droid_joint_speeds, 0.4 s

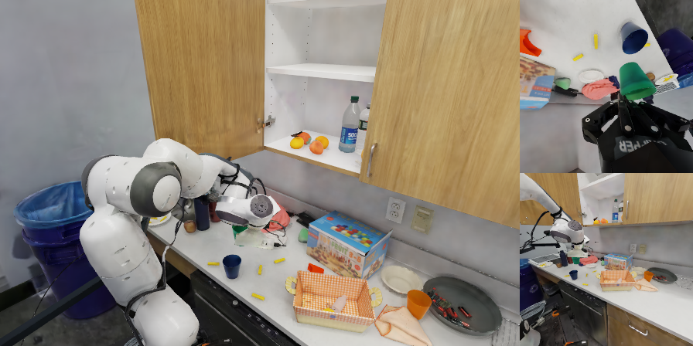R joints 16 -13 14 -148 82 151 -94, 435 303 246, 27 66 -70, -84 52 17, 3. Camera -51 -567 938, 47 78 -42, 86 -52 0

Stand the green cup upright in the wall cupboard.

[-0.09, -0.14, 0.03, 0.06, -0.29, 0.09, 0.51, 1.00]
